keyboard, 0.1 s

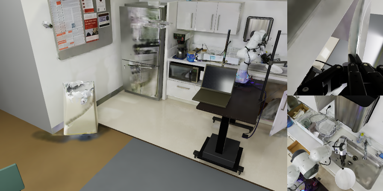R 1809 1039 3004, 16 59 -79, 22 -80 -56, 4. Camera 1180, 0 46 89, 100 0 0

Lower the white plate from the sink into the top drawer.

> a1 s1 e1 x4
